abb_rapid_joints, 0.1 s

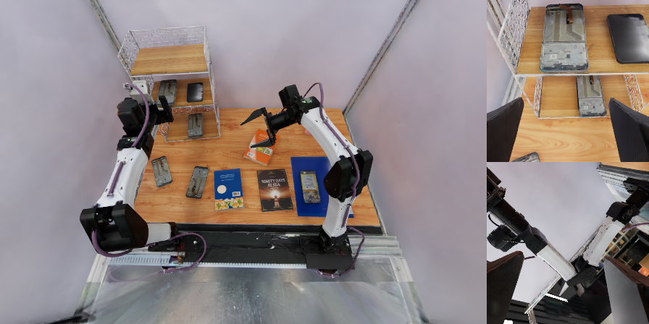R joints 22 113 112 -61 -57 78, 341 2 299, -6 87 -49, -68 -39 -62, 83. L joints 8 77 67 0 3 1, 445 362 326, 98 9 -17, 9 -100 1, 84. Camera -114 11 864, 51 2 -86, 2 -100 -1
T_ROB_R: MoveAbsJ [21.6,112.9,112.0,-61.5,-56.5,78.3], vmax, fine, tool0;
T_ROB_R: g_MoveTo 83.5;
T_ROB_L: MoveAbsJ [8.5,76.8,66.7,-0.1,3.2,0.6], vmax, fine, tool0;
T_ROB_L: g_MoveTo 83.5;

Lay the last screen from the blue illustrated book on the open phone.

T_ROB_R: g_MoveTo 84.0;
T_ROB_L: MoveAbsJ [8.5,73.6,67.0,-13.9,4.5,0.6], vmax, fine, tool0;
T_ROB_L: g_MoveTo 84.0;
